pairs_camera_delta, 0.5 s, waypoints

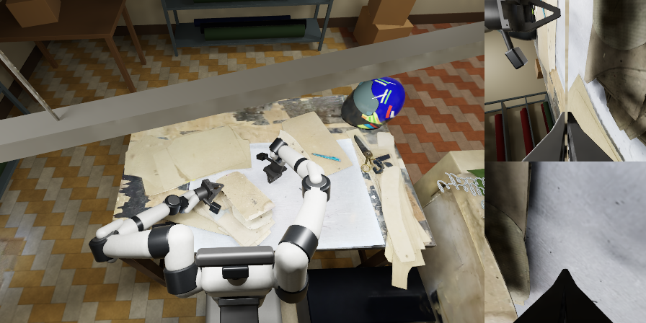R 130 94 1295, -23 70 67, 71 -36 61, 0. L -93 109 1221, 77 -26 59, -28 69 67, 2. Camera 1204, -2 -54 -84

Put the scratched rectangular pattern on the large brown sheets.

R: position x=+0 y=+0 z=+0 | L: position x=-182 y=-84 z=+64 rotation rx=-1.7 ry=-14.9 rz=-21.1 grip=-2
